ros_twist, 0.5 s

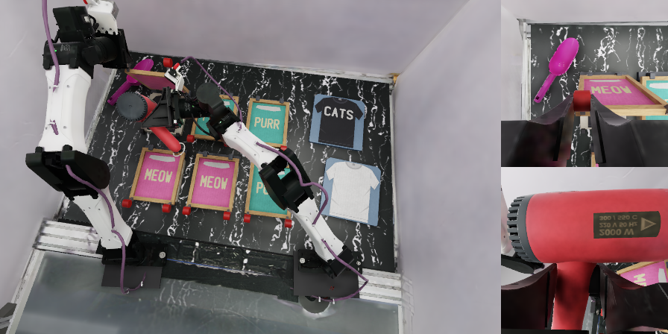R 353 244 226, -15 99 8, 37 13 -92, 54. L 563 347 232, 76 -6 -65, -8 -100 0, 20. Camera 38 -43 856, 30 0 -95, 4 -100 1

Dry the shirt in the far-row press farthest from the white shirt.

right_twist: {linear: {x: -0.030, y: 0.038, z: 0.002}, angular: {x: 0.04, y: -0.11, z: -0.05}}
right_gripper: {position: 0.035}
left_twist: {linear: {x: 0.000, y: 0.000, z: 0.000}, angular: {x: 0.00, y: 0.00, z: 0.00}}
left_gripper: {position: 0.017}
